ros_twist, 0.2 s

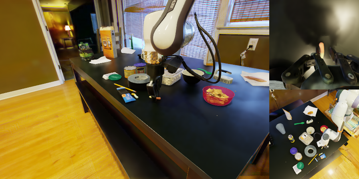R 535 119 15, -3 0 -100, -40 92 1, 33. Camera 170 510 324, 72 -54 -45, -62 -78 -6

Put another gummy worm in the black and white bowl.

twist: {linear: {x: -0.002, y: 0.000, z: -0.001}, angular: {x: 0.00, y: 0.00, z: 0.00}}
gripper: {position: 0.032}
